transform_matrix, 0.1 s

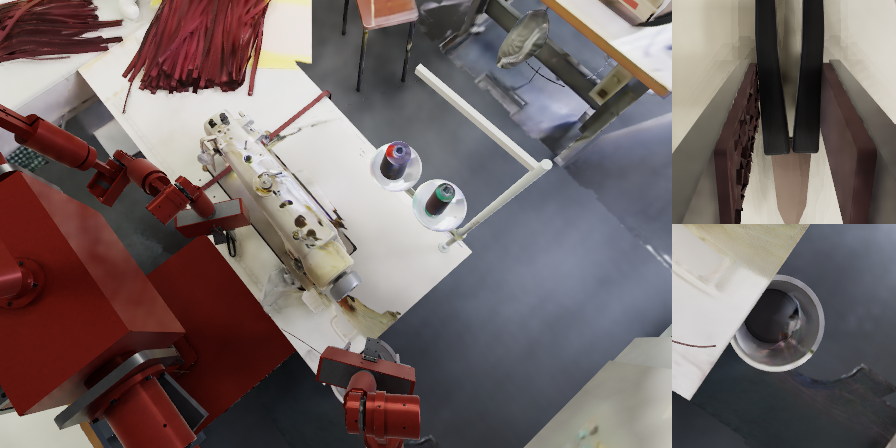R 327 -408 239, 26 6 -96, 59 -80 11, 94. L 235 52 22, -4 -14 -99, -89 46 -3, 19. Camera 293 -331 1153, 16 19 -97, 77 -64 0
right matrix: 0.762 0.591 0.262 0.327 0.598 -0.799 0.062 -0.408 0.246 0.110 -0.963 0.239; gripper: 0.094
left matrix: -0.462 -0.886 -0.037 0.235 -0.876 0.462 -0.140 0.052 0.142 -0.032 -0.989 0.022; gripper: 0.019

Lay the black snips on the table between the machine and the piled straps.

right matrix: 0.762 0.592 0.261 0.327 0.599 -0.798 0.063 -0.408 0.246 0.109 -0.963 0.239
left matrix: -0.423 -0.906 -0.032 0.235 -0.896 0.423 -0.135 0.056 0.135 -0.028 -0.990 0.063; gripper: 0.000
